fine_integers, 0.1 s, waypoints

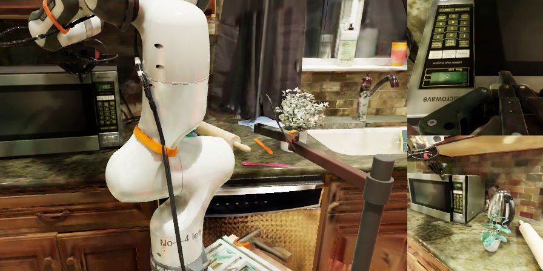R 620 -75 290, 48 -27 -84, 50 86 1, 0. Camera -439 325 435, 70 -64 -32, -68 -73 0
62001,-7538,28986,6744,24799,-1818,0

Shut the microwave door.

64138,-8304,28692,6452,24662,-2066,0
